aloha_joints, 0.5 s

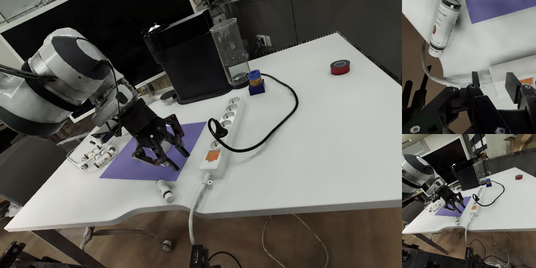R joints 6 19 -23 -148 -42 160 141, 386 -167 73, -10 -35 -93, 90 -43 6, 39. Camera 48 -428 376, 75 39 -53, 20 -90 -38
[0.109, 0.336, -0.404, -2.580, -0.740, 2.801, 2.456, 0.44]

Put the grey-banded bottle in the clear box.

[-0.106, 0.171, -0.199, -2.761, -0.259, 2.903, 2.229, 0.44]
